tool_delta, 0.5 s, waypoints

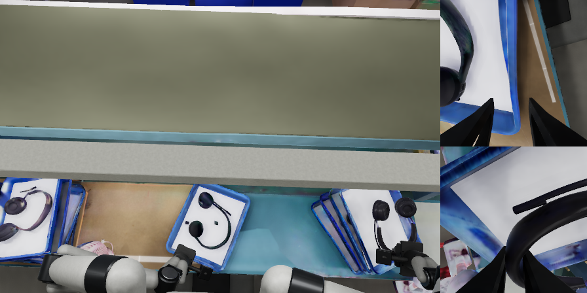R 593 1096 119, -1 95 31, 8 -31 95, 16. L -108 1227 114, 8 97 23, -38 25 -89, 35. Camera 1298, 1 91 42, 100 -1 0

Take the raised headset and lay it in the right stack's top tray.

R516495544500503502484 L505501547500501499501
